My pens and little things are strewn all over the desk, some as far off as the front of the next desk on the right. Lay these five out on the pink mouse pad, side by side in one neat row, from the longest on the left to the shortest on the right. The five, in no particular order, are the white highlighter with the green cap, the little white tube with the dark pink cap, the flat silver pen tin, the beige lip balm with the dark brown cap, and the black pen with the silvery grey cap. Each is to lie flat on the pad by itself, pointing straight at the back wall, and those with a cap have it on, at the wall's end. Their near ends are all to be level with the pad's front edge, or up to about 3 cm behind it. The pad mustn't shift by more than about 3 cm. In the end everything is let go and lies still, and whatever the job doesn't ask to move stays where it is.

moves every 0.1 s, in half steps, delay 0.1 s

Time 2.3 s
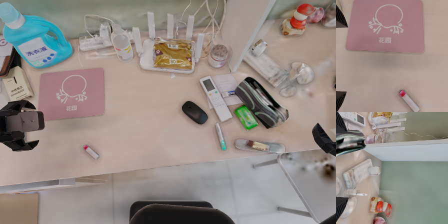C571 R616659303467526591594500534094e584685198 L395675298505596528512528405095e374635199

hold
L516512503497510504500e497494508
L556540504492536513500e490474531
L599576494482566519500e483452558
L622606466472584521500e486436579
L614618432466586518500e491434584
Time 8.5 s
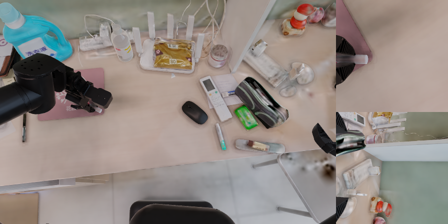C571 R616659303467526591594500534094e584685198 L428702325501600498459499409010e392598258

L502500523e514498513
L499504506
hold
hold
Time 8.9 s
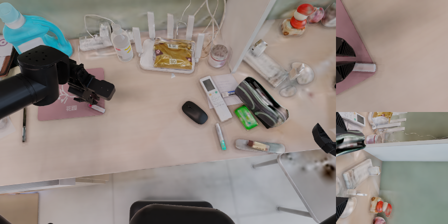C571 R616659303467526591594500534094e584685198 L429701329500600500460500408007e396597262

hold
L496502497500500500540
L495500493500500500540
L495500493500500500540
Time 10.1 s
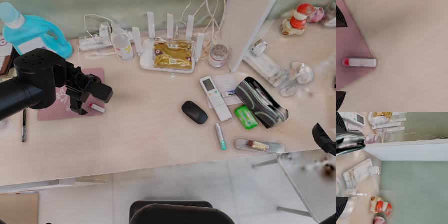C571 R616659303467526591594500534094e584685198 L428701327500600500460500408095e394597260

L495502495
L493502495
L493500495
L493500495
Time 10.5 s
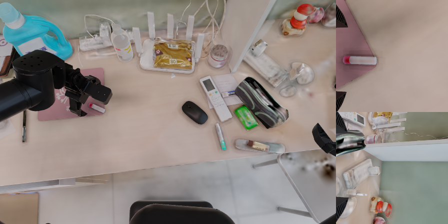C571 R616659303467526591594500534094e584685198 L427702326500600500460500408095e393597259

L496500497
hold
hold
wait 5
L502510498500500500460
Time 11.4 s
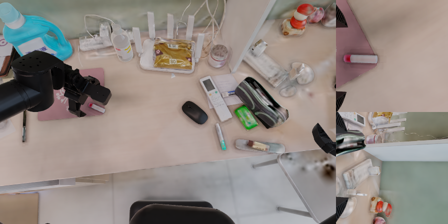C571 R616659303467526591594500534094e584685198 L427702326500600500460500408095e393597259

L509520496500500500460
L512526492498502502460
L514524492498502502460
L509526498500500500472
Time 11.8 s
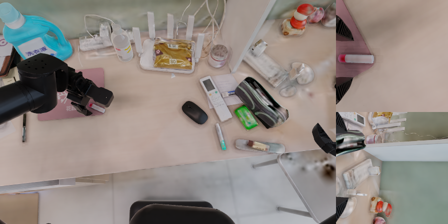C571 R616659303467526591594500534094e584685198 L428705325500600500460500408055e393598260

L504526499500500498482
L502520498498502500492
L502512500
L502512500
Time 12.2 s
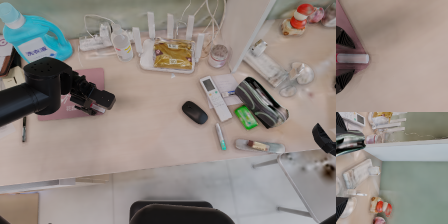C571 R616659303467526591594500534094e584685198 L428709325500600500460500409034e394600261

L502510502
L502506502
L504502503500500500475
L504500503500500500475
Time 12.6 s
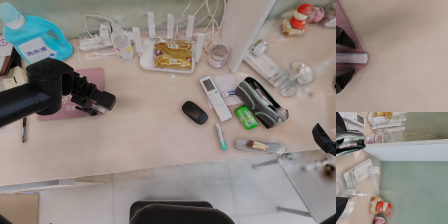C571 R616659303467526591594500534094e584685198 L428711324500600499460499409030e395601262

L504500503500500498481
L502500502500500498494
L504500501500500500495
L502500500500500500495
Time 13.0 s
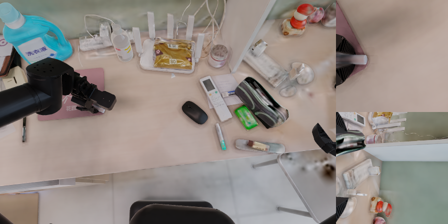C571 R616659303467526591594500534094e584685198 L428711325500600500459500409014e395601262

L502500500500500500495
L502488500
L502476500
L500468500
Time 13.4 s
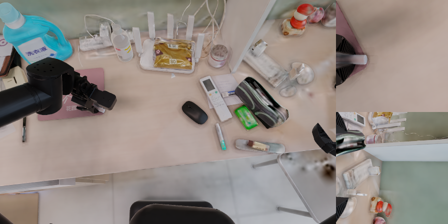C571 R616659303467526591594500534094e584685198 L429710325500600499459499409014e395600262

L498468500
L500468500
L500470500
L498482500
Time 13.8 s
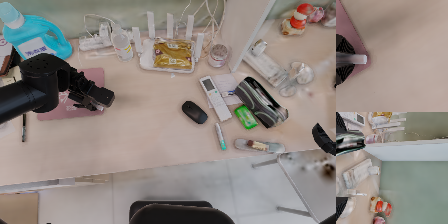C571 R616659303467526591594500534094e584685198 L429704325500600500459499409013e394598260

L498492500
hold
hold
L499498506500516500490
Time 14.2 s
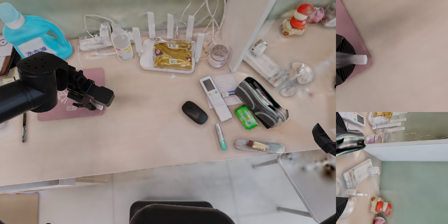C571 R616659303467526591594500534094e584685198 L429702325500600500459500409013e394597260

L500500512500532500490
L497502516500538500490
L497502516500538502490
L497500516500538502490
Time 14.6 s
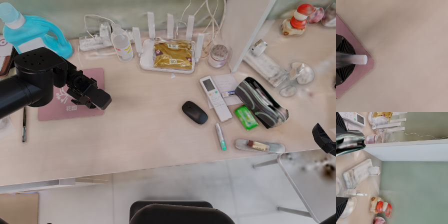C571 R616659303467526591594500534094e584685198 L429702327500600500440500420013e395598261

L501500516500538500490
L500502512500548500490
L499502508502558500490
L497500504502560500490
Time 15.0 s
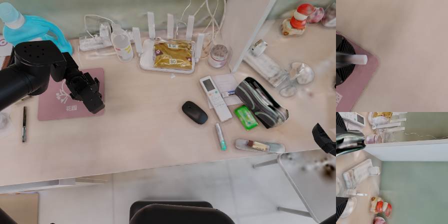C571 R616659303467526591594500534094e584685198 L429702329500600500417500444013e399599265

L497500504500560500490
L499512504500548500490
L501524504500534500490
L500524500500524500490
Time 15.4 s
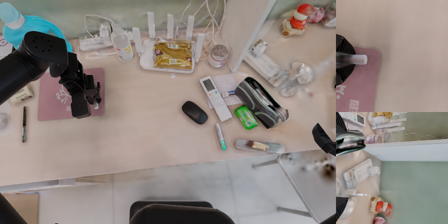C571 R616659303467526591594500534094e584685198 L429704329500600500402500480013e403601269

L502522500500512500490
L502524500
L502520500
L500514502
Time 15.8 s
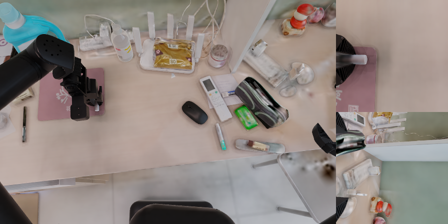C571 R616659303467526591594500534094e584685198 L429708329500600500401500488013e405604271

L500512502
L500510502
L502508500
L502504502500500502514
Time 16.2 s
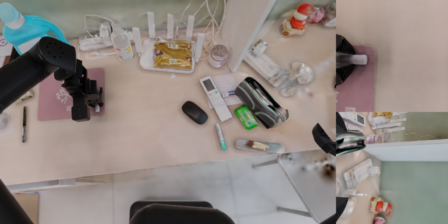C571 R616659303467526591594500534094e584685198 L429710329500600500401500488013e406605272

L502502502500500500513
L500500500500500500511
hold
hold
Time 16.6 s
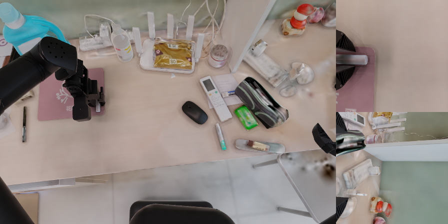C571 R616659303467526591594500534094e584685198 L429711329500600500401500488024e406605272

hold
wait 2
L500490500
L500478500
L500470502
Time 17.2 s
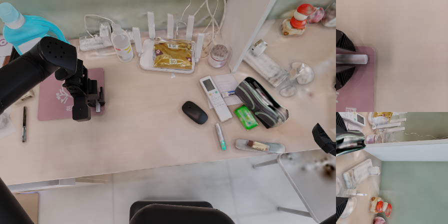C571 R616659303467526591594500534094e584685198 L429710329500600500401500488025e406604272

L500470500
L500470500500518500500
L500470500500534500500
L505480507502558498500
